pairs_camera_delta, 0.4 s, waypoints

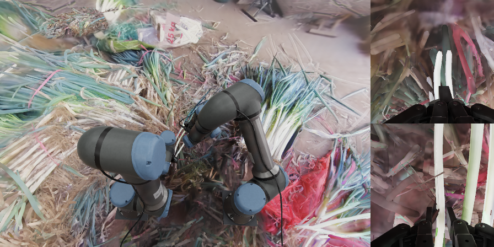R 35 59 1371, -23 44 87, -88 -48 1, 20. L -105 222 1161, -8 52 85, -89 -42 17, 1. Camera 1244, -1 -55 -83

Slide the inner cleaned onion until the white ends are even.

R: position x=-2 y=+0 z=+3 rotation rx=+0.0 ry=+0.1 rz=+0.1 grip=-1 | L: position x=+0 y=+0 z=+0 rotation rx=+0.0 ry=+0.1 rz=+0.0 grip=-1
